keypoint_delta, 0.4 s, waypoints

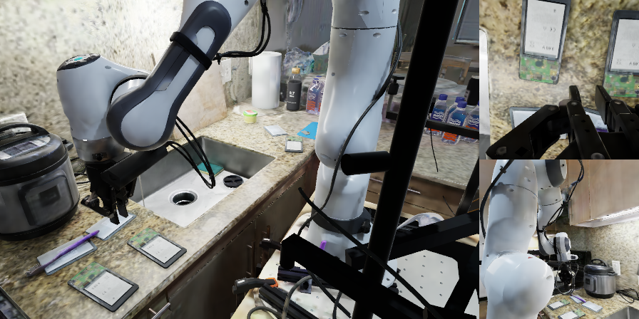R -269 440 563, -2 100 9, -45 7 -89, 22. Camera 577, 0 47 88, 100 0 0

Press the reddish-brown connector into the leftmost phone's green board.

R456530461499502478508498499
